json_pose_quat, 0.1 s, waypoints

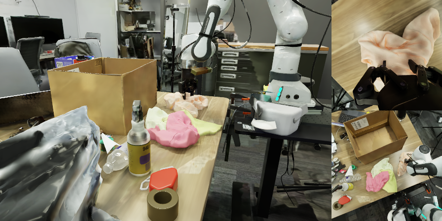R 467 -34 60, -2 1 -100, 48 88 0, 61. Camera 204 1222 456, 28 -89 -35, -95 -30 0
{"arm": {"position": [0.467, -0.034, 0.060], "rotation": [0.012, -0.247, -0.969, -0.002], "gripper": 0.061}}

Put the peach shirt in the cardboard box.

{"arm": {"position": [0.469, -0.039, 0.054], "rotation": [0.002, -0.246, -0.969, 0.001], "gripper": 0.018}}
